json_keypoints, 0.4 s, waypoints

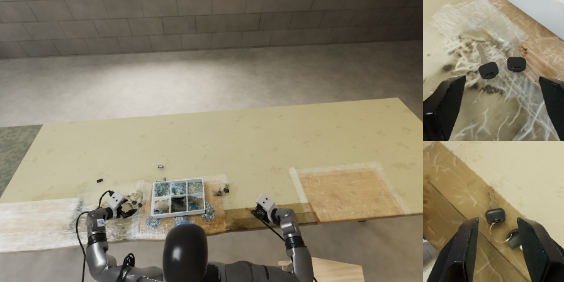R 262 -261 35, 49 50 -71, 71 -71 -2, 33. L 335 298 30, 55 -53 -64, -69 -73 0, 66. Camera -114 -61 963, 65 -2 -76, -7 -100 -3
{"right": {"points": [203.3, -321.7, 120.1, 242.9, -242.3, 35.0, 280.7, -279.9, 34.2]}, "left": {"points": [268.4, 361.3, 106.8, 305.4, 266.4, 30.0, 364.7, 329.0, 29.7]}}

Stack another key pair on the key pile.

{"right": {"points": [203.0, -328.3, 119.8, 239.7, -249.1, 33.0, 279.4, -286.8, 32.7]}, "left": {"points": [268.3, 361.2, 106.9, 305.2, 266.3, 30.0, 364.8, 329.2, 29.8]}}
